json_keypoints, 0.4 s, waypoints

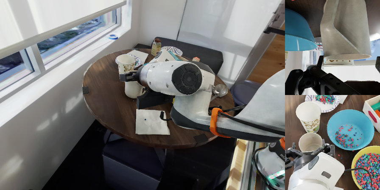R 627 132 106, 72 -43 -54, 53 85 2, 88. Camera 317 584 471, 38 -66 -65, -81 -57 12
{"arm": {"points": [541.0, 184.1, 171.0, 599.0, 86.1, 105.1, 655.7, 178.0, 106.8]}}

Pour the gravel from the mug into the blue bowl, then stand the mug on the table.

{"arm": {"points": [504.6, 199.2, 258.6, 560.0, 100.7, 191.2, 617.2, 192.3, 191.0]}}
